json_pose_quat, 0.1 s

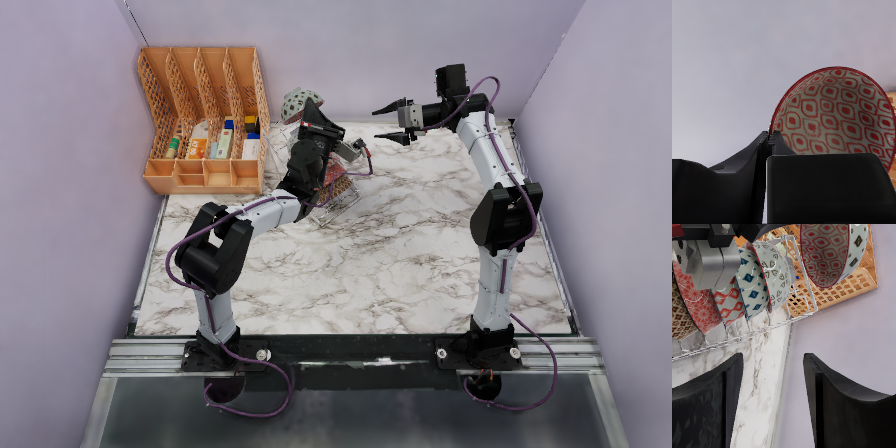R 491 -67 285, 3 97 -23, 67 16 73, 50. L 505 91 334, 96 -18 20, 24 20 -95, 5. Camera -168 42 961, 49 -1 -87, -1 -100 0
{"right": {"position": [0.491, -0.067, 0.285], "rotation": [0.211, -0.287, -0.731, -0.582], "gripper": 0.050}, "left": {"position": [0.505, 0.091, 0.334], "rotation": [0.564, -0.342, 0.532, -0.531], "gripper": 0.005}}

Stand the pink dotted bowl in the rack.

{"right": {"position": [0.490, -0.067, 0.285], "rotation": [0.212, -0.288, -0.731, -0.581]}, "left": {"position": [0.511, 0.100, 0.320], "rotation": [0.568, -0.359, 0.521, -0.526], "gripper": 0.000}}
